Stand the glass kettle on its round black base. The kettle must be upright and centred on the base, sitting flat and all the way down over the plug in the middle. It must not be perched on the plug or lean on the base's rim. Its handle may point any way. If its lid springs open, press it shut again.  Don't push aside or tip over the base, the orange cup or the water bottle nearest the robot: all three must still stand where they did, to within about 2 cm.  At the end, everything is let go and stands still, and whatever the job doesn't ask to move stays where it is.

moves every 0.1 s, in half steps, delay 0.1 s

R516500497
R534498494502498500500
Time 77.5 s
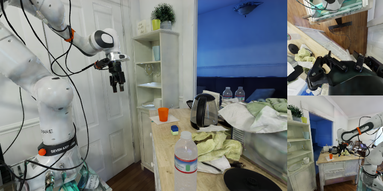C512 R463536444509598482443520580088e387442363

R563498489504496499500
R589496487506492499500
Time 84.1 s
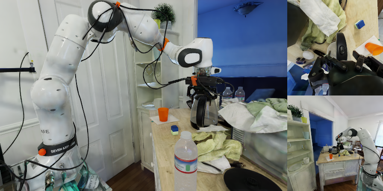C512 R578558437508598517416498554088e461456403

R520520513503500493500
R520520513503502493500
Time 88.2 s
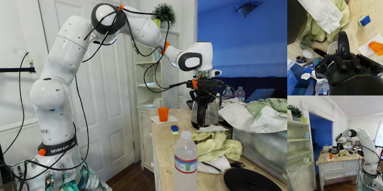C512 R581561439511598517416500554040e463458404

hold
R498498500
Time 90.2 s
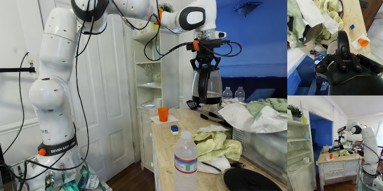C512 R578518427511598516417500556040e453448395

R473448427504490497490
R469450426504490497490
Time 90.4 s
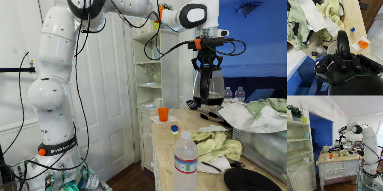C512 R577518421510598516417500556040e451447393

R465450417506490497490
R470448432505490495490
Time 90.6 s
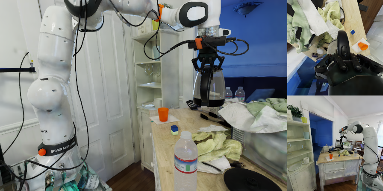C512 R575518416509598515417499556040e450446391

R469448428505492495490
R471448426505492493490
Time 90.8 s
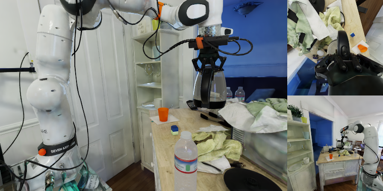C512 R573518410509598515417499555040e448445389

R470450418505490493490
R476450433505490493490
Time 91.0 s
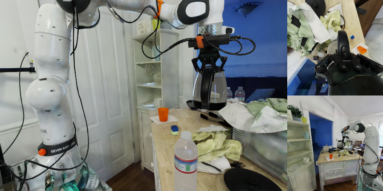C512 R571519404508598516417498555040e446443387

R478450429507492491490
R479450424507492491490
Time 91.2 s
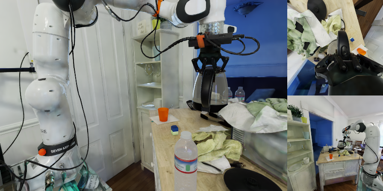C512 R569519398508598516416498555040e444442386

R478452417507492491490
R484450432505492491490
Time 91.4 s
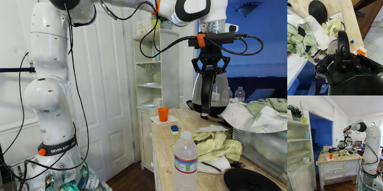C512 R567519393507598516416497554040e443442384

R484452430505492491490
R486452427504492489490
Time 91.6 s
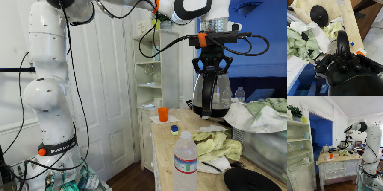C512 R565520386507598516416497554040e441441383

R484454420504490489490
R489452433504492489490
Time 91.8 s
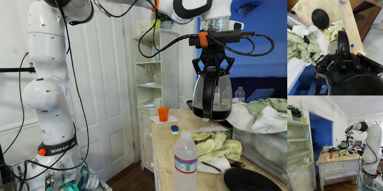C512 R563520381507598516416497554040e440441381

R490456429504492489490
R491460424504492489490
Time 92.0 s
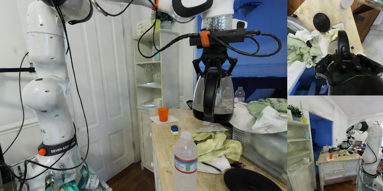C512 R561521375507598516415497553040e439440380

R494464416504492489490
R498462431504492489490
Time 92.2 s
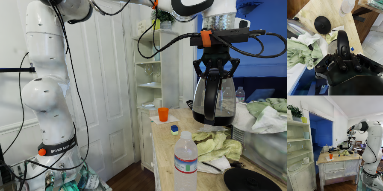C512 R560522370506598516415497553040e439440379

R502466431506492489490
R506472430506492489490
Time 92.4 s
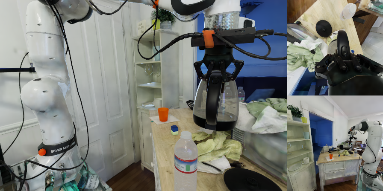C512 R558523363506598516415497553040e438440378

R509478421506492487490
R515476436506494487490
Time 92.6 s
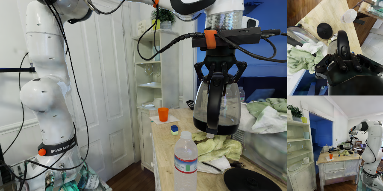C512 R557525358506599516415497552040e438440377

R519480434506494489490
R524482437508494488490
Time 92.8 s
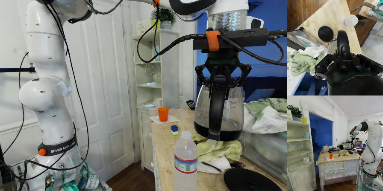C512 R555526352506599516414497552040e439440376

R528484438508494488490
R531482442506494489490
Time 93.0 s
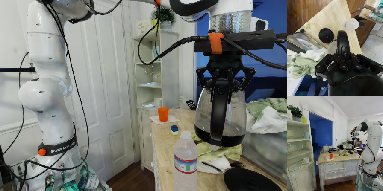C512 R555529348506598517414496551040e440441376

R531474454504494489490
R534468464504494487490
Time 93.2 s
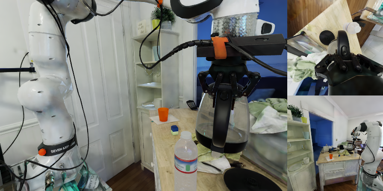C512 R554531343506598517414496551040e441441375

R535462470506494487490
R536460474506496487490
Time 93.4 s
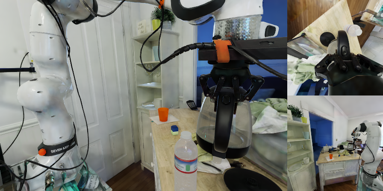C512 R554533341506598517414496551040e442442375

R534458474506496489490
R534458474504496489490
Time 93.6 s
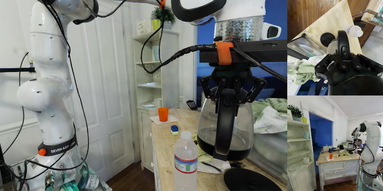C512 R554534339506598517414496551040e443442374

R536456476504494489490
R538456475504494487490
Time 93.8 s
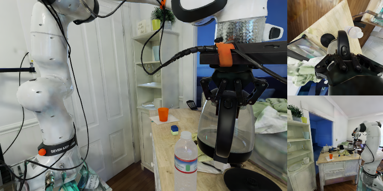C512 R553534338506598517414496552040e443442374

R539454477504494487490
R539452481504494487490
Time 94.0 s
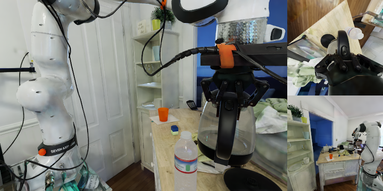C512 R553535337506598517414496551040e443442374

R538450485504494489490
R539448489506496489490
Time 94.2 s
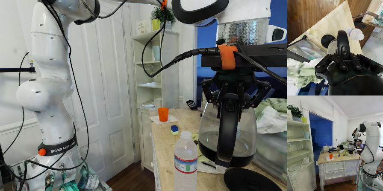C512 R553536336506598517414497551040e444442374

R539448491506496489490
R537446494506494489490
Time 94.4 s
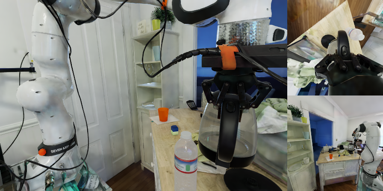C512 R554536336506598517414497551040e444442374

R537446492504494489490
R533448492503496491490
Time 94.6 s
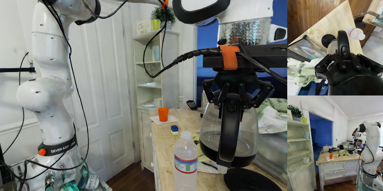C512 R555535335508598518414497551040e444443374

R523456494503496493490
R518466497
